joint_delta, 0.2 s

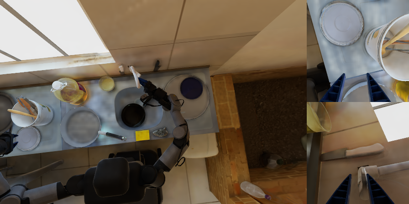R joints 107 -155 -92 -63 -45 -44 -122, 619 -165 304, 65 76 0, 16 -14 98, 26. L joints -80 118 -60 -75 103 94 24, 289 604 391, 20 19 -96, 97 -14 17, 35. Camera 280 -240 1453, 14 -2 -99, -10 -99 0

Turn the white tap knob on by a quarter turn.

R500500501498502502501501 L500500500500500500500501
